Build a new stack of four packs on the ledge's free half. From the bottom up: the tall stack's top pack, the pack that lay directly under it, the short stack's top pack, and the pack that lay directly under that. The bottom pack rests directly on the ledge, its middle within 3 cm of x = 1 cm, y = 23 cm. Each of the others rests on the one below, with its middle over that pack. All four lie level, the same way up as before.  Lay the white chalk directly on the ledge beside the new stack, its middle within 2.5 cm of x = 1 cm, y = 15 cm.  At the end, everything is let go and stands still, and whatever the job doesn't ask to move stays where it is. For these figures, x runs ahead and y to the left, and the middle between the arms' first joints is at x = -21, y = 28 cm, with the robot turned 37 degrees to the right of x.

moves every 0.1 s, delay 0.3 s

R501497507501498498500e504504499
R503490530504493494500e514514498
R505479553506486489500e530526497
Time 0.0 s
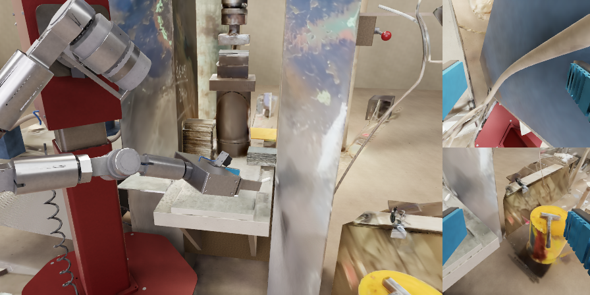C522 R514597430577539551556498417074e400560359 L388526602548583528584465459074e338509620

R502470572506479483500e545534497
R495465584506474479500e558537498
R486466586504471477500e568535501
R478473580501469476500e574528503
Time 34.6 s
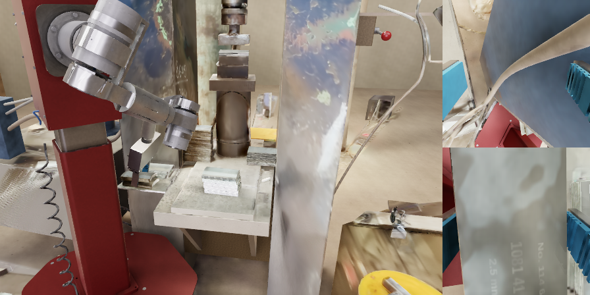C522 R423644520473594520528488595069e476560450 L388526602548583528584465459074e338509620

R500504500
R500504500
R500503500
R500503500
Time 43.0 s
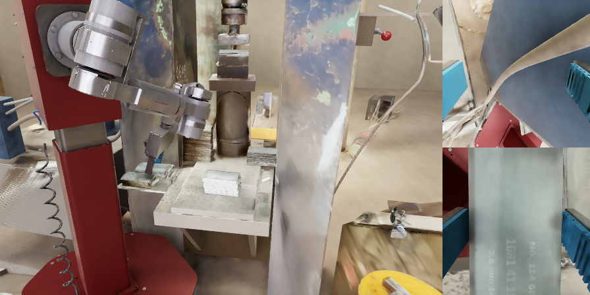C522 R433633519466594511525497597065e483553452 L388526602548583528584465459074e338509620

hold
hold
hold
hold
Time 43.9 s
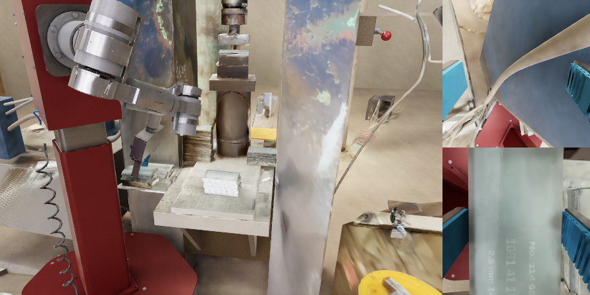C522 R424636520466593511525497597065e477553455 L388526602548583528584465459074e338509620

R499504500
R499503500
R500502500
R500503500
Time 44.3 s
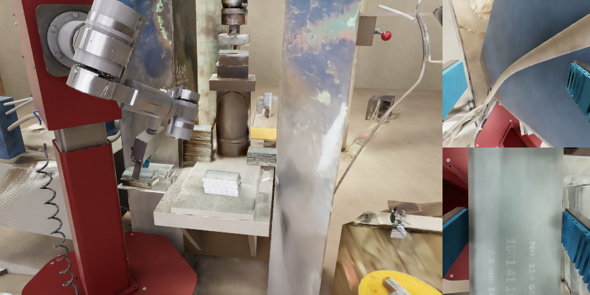C522 R424638520466594511525497597065e476555454 L388526602548583528584465459074e338509620

R500503500
R500503500e498507496
R500504500e498508496
R499502500
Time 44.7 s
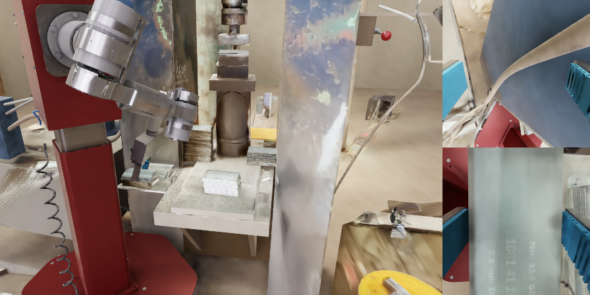C522 R424639520466593511525497597065e475556454 L388526602548583528584465459074e338509620

R500502500
R500503500
R500504500e498507496
R501504500e497508496
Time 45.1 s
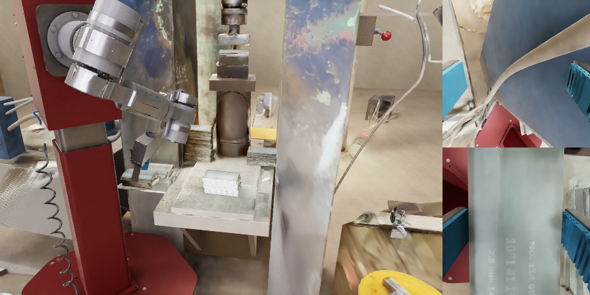C522 R423640520466593511524497597065e474557454 L388526602548583528584465459074e338509620

R500500500
R500500500
R501501500
hold
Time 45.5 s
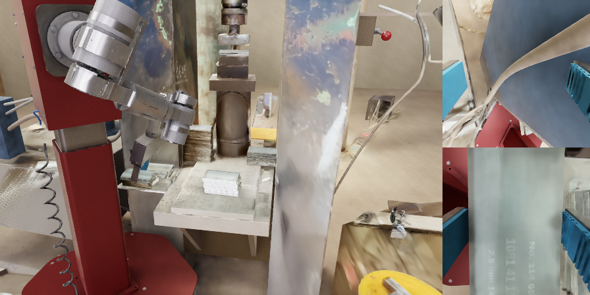C522 R423640520465593512525497597065e474557453 L388526602548583528584465459074e338509620

R501501500500500500514
R501501500500500500510
R501501500500500500507
hold
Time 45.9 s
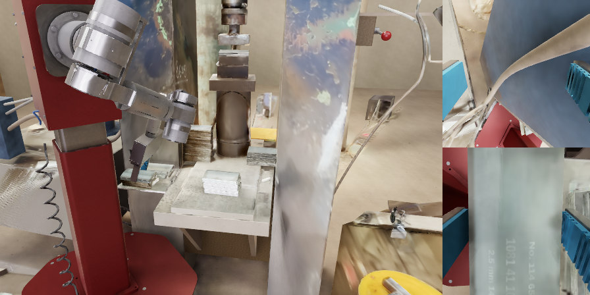C522 R422640520465593512525497597066e474557454 L388526602548583528584465459074e338509620

hold
hold
hold
R500487500
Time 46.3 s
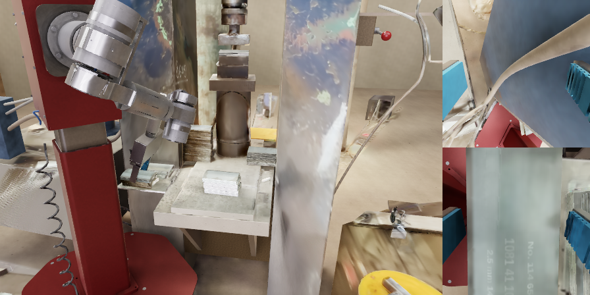C522 R422640520465593512525497597076e475556454 L388526602548583528584465459074e338509620

R500474499
R514462495
R527456492e528490490
R520474496e515498492
R505495499
hold
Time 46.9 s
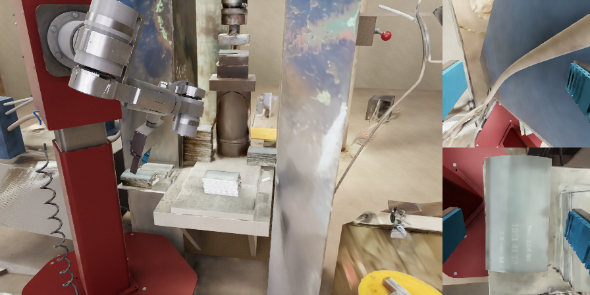C522 R426628519465593512524497597075e480552454 L388526602548583528584465459074e338509620

hold
hold
hold
R506500500e502500499
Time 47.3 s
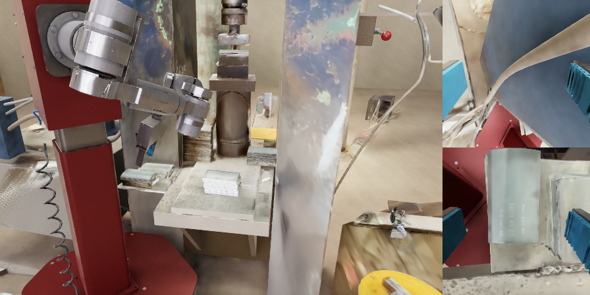C522 R430624518465593512525497597075e484552451 L388526602548583528584465459074e338509620

R523501498499500500500e508500494
R544502496e515500489
R562503492498500499500e522500483
R573502486e525499480
R578500480498501500500e528498475
R580497475e527497473
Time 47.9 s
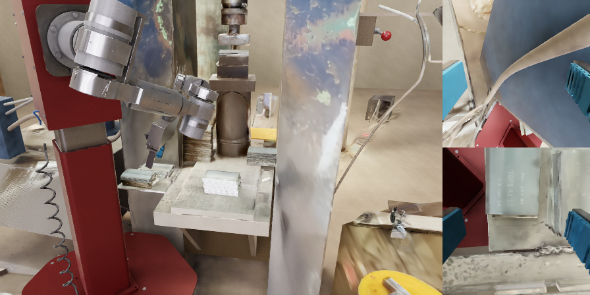C522 R442625516466593510523498597075e488552448 L388526602548583528584465459074e338509620

R575495471499501502500e525497472
R566494469500501503500e522497473
R554493471e518497475
R539493477501500502500e513497481
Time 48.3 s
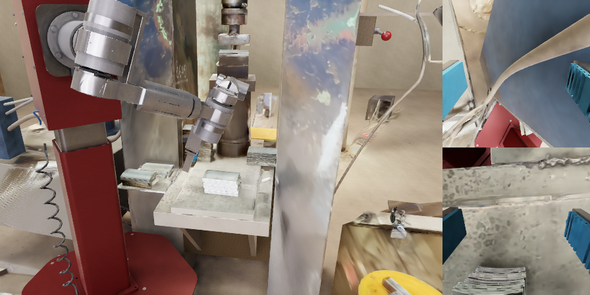C522 R474625507466594508523500597075e499552438 L388526602548583528584465459074e338509620

R523495486e508498489
R509498495e503499495
hold
hold
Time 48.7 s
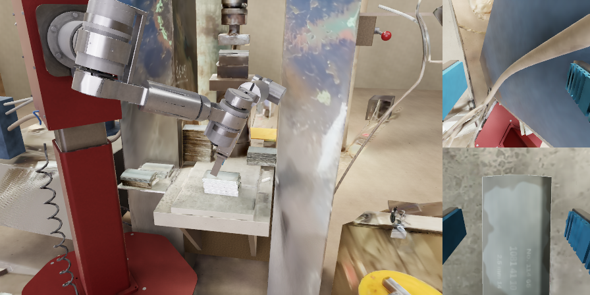C522 R495622496463592509524500597075e506550429 L388526602548583528584465459074e338509620

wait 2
R500506501
R500512502
R501514503
R501508501
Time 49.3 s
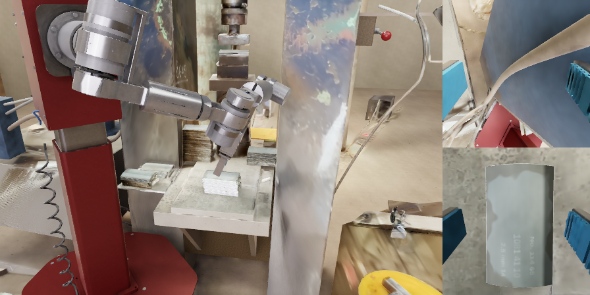C522 R497622496463592509524500597075e507550428 L388526602548583528584465459074e338509620

R499505500
R500507500
R500508500e494508502
R500508500e493509502
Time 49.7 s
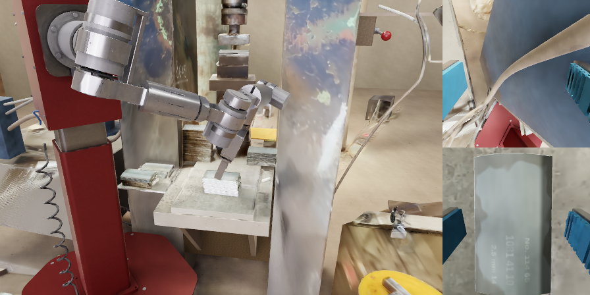C522 R497626497463592509524500597075e505551430 L388526602548583528584465459074e338509620

R499505500500500500460
R499501500500500500460
R500500500500500500460
R500500500500500500460
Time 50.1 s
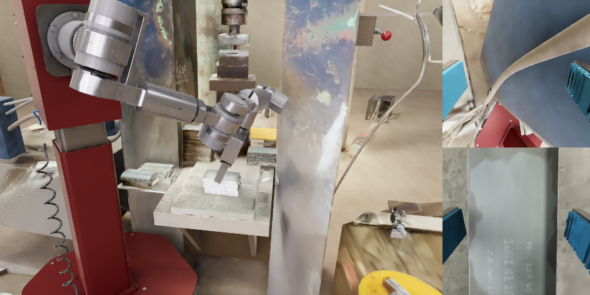C522 R497629496463592509524500597070e503554430 L388526602548583528584465459074e338509620

R500500500500500500460
R500491500
R500480500
R482472506
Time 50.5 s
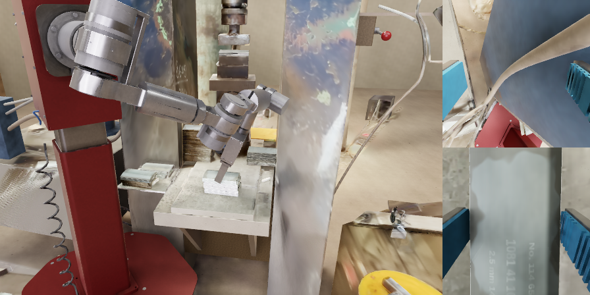C522 R497629496463592509524500597065e503554430 L388526602548583528584465459074e338509620

R464467512
R474480508
R493495502
hold
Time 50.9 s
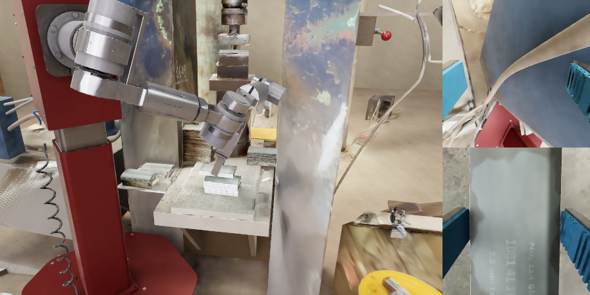C522 R492621498463593509525501597065e505552430 L388526602548583528584465459074e338509620

hold
hold
hold
R492502506e497500504
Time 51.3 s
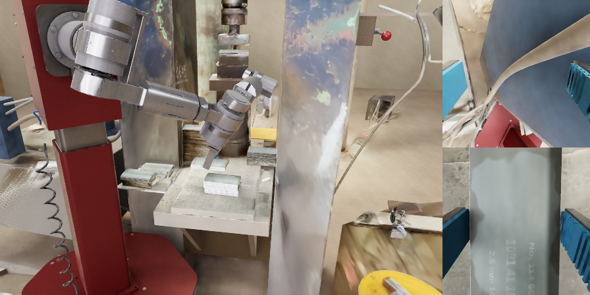C522 R488618499463593509524500597065e504552431 L388526602548583528584465459074e338509620

R471509518e490501515
R443517532500500499490e480501527
R419522537500500498490e470501536
R404522536e463500539
R399521528e459499537
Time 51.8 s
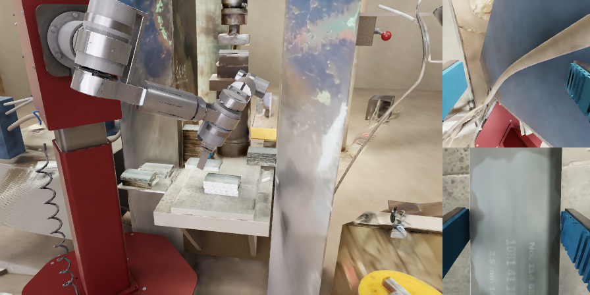C522 R479621504464593509525501597065e501552435 L388526602548583528584465459074e338509620

R405517518502499500490e460498531
R423513509e468498522
R453508503e479499513
R482502501e492500505
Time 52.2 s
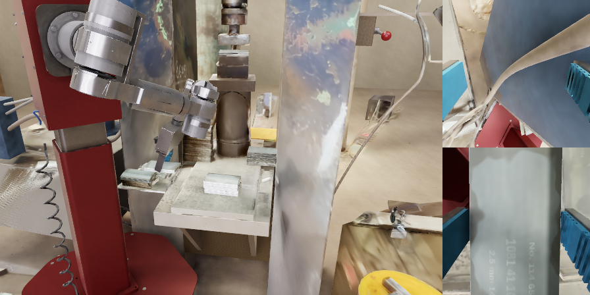C522 R440630518465593510525500597065e487552450 L388526602548583528584465459074e338509620

R496500500
hold
hold
hold
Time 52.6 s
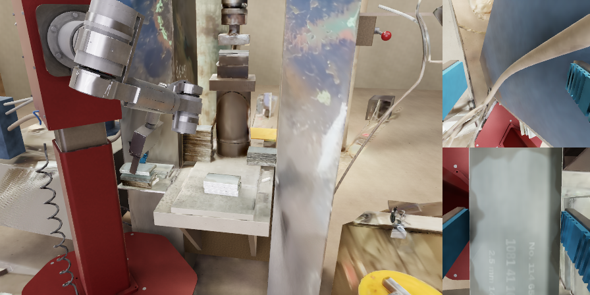C522 R423632520465593510524498597065e478551455 L388526602548583528584465459074e338509620

hold
R500501501
R500503501
R500504500
R500504500e497509496
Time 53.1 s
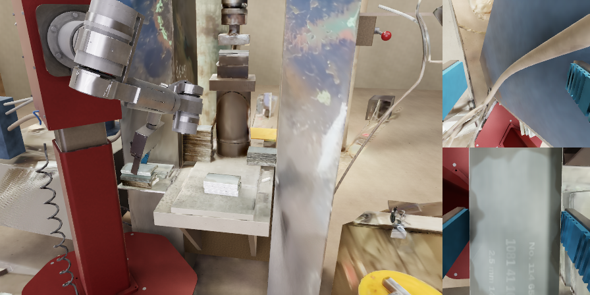C522 R424633520465593510525498597065e478552455 L388526602548583528584465459074e338509620

R500504500e496510496
R500503500
R500503500
R500503500
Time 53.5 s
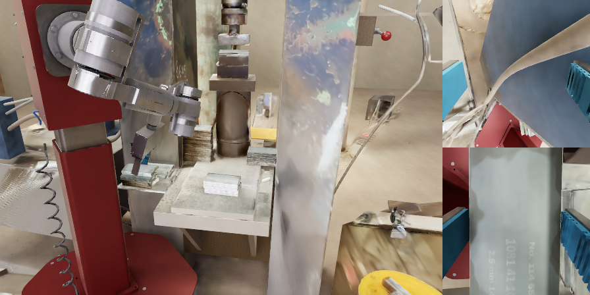C522 R424634520465593511525498597065e477553455 L388526602548583528584465459074e338509620

R500503500
R500503500
R500504500
R500504500e496507497
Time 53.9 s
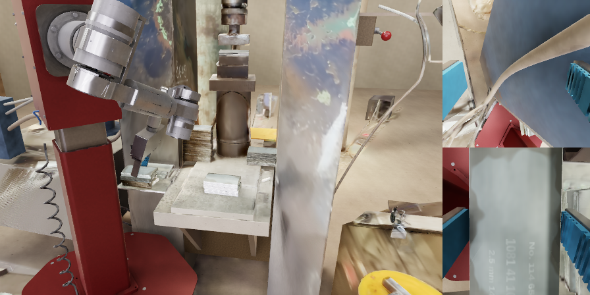C522 R424635520465593510525498597065e476555454 L388526602548583528584465459074e338509620

R500502500e497507497
R500502500
R501504500
R501504500
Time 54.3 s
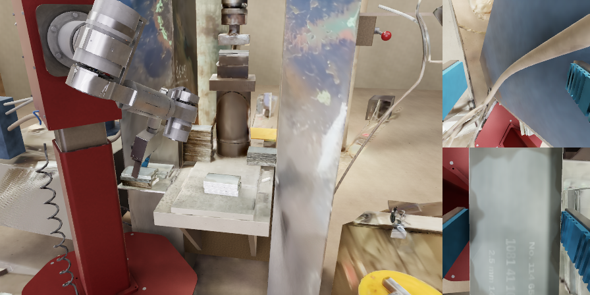C522 R424636520465593511524498597065e475556454 L388526602548583528584465459074e338509620

R500504500
R500500500
R500500500
hold
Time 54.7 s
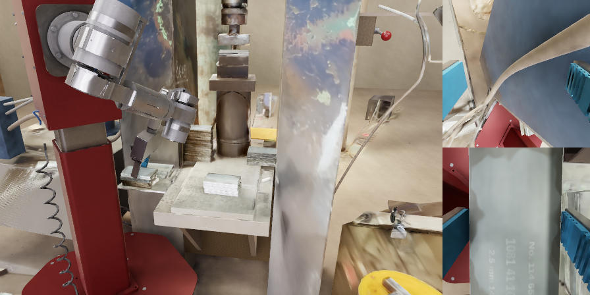C522 R423636520464593511525498597065e475556454 L388526602548583528584465459074e338509620

hold
R501501500500500500514
R501501500500500500510
R501501500500500500507
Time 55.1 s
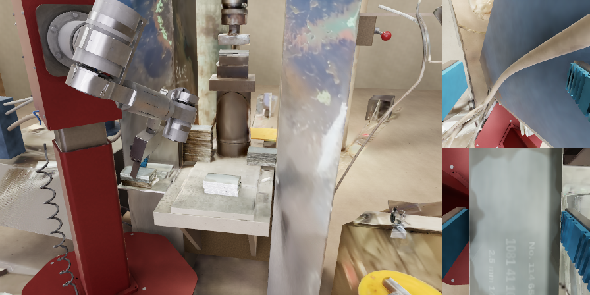C522 R422636520463592511525498597065e475556454 L388526602548583528584465459074e338509620

hold
hold
hold
R500487500
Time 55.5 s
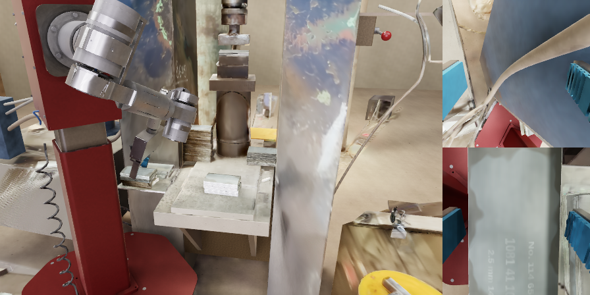C522 R423636520464592511525498597076e475556454 L388526602548583528584465459074e338509620

R500474499
R510468517501508500469
R519468535502516500469
R512481524502510500488
R505495507
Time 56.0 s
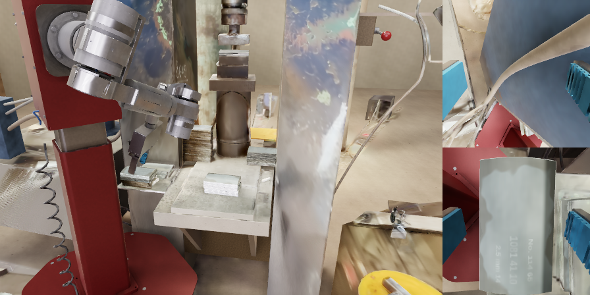C522 R423630521464593512527498596066e477553455 L388526602548583528584465459074e338509620

hold
hold
hold
R501500500e501498501
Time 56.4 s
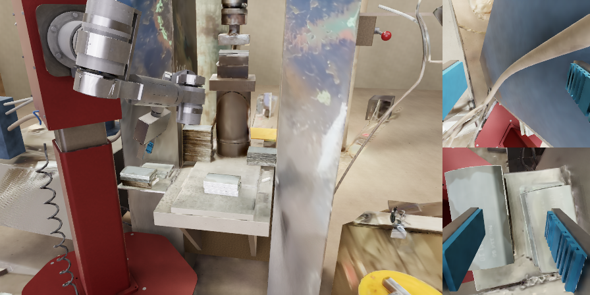C522 R427623529465592518538496592045e480546457 L388526602548583528584465459074e338509620

R506501502499503500500e502498500
R512503504499507499500e502500499
R517505506499510498500e504501498
R523507507499513498500e505502497
R527507508499516498500e506502496
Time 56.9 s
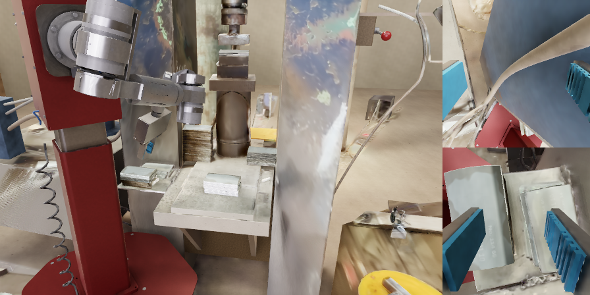C522 R428624529466592518541497591045e480545457 L388526602548583528584465459074e338509620

R533508509499519498500e506502495
R537509510499521498500e507503495
R541509509499522497500e507503494
R544509508500523497500e508503494
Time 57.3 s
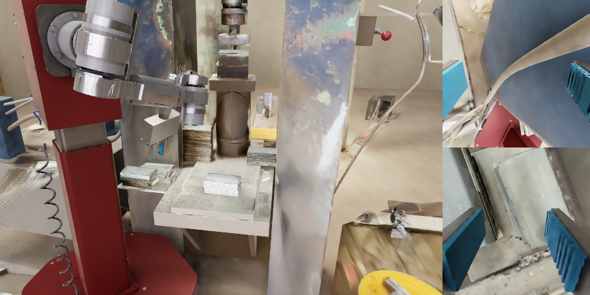C522 R439627532474594523559497581045e482546456 L388526602548583528584465459074e338509620

R548510507501525498500e509504492
R551510506501527498500e509504492
R552509504501527498500e508503492
R554508502502527498500e509504492
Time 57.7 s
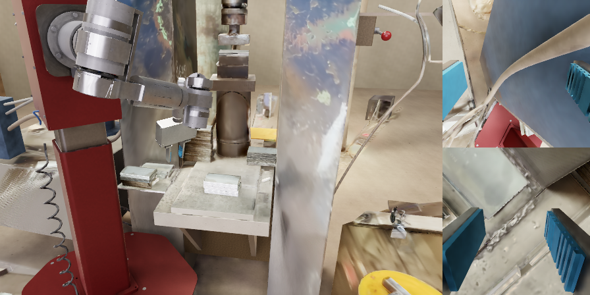C522 R457630536486595530583495555045e485547454 L388526602548583528584465459074e338509620

R555507500503528498500e509504491
R555506498504528498500e509504490
R556506496505527499500e509504490
R555505494505526499500e509504490
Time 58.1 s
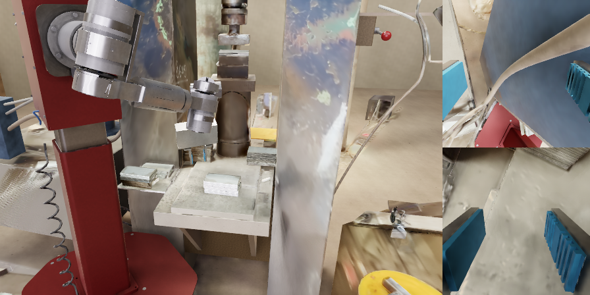C522 R479634538502594535598492516045e489549450 L388526602548583528584465459074e338509620

R553504492505525498500e508503491
R550503491506524498500e508503491
R549502489507523499500e508503490
R546501489507521499500e507503491
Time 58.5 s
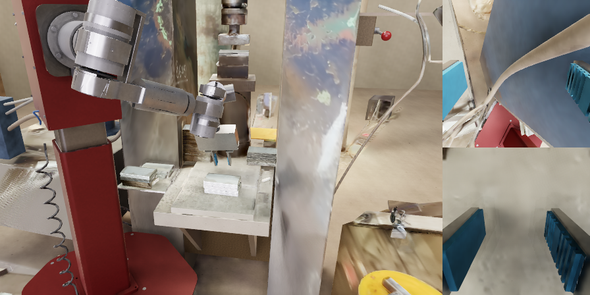C522 R503636536519591537596490475045e492551446 L388526602548583528584465459074e338509620

R542501488506520499500e506503492
R538500488506518499500e505503493
R534500488506515499500e505502493
R529500489505513499500e505502494
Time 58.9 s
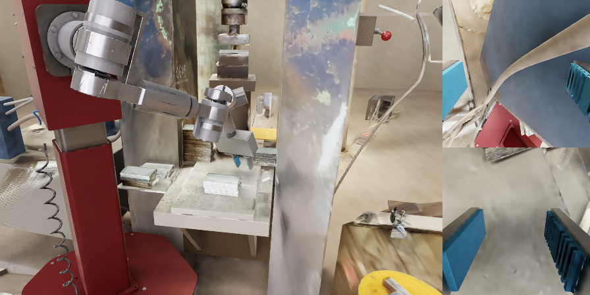C522 R523637532533587537582493443045e495552442 L388526602548583528584465459074e338509620

R525499491504511499500e503501496
R519499493504508499500e503501496
R514500494503506499500e502501496
R508500496501504500500e501500499
